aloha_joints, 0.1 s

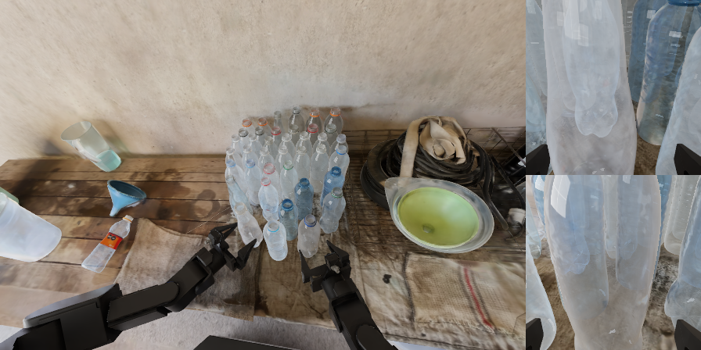R joints -13 51 52 -100 -50 -17 -9, 428 -230 102, 89 39 -22, 40 -92 -1, 80. L joints 29 -24 -71 96 39 30 -5, 453 -25 121, 79 -58 -19, -59 -81 0, 78. Camera 220 -184 704, 61 17 -78, 12 -99 -13
[0.513, -0.413, -1.243, 1.674, 0.679, 0.522, -0.088, 0.78, -0.222, 0.882, 0.915, -1.751, -0.866, -0.289, -0.156, 0.80]

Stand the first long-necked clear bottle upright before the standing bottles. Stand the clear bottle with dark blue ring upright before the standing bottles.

[0.493, -0.475, -1.247, 1.795, 0.647, 0.569, -0.138, 0.79, -0.178, 0.950, 0.892, -1.854, -0.890, -0.310, -0.156, 0.81]
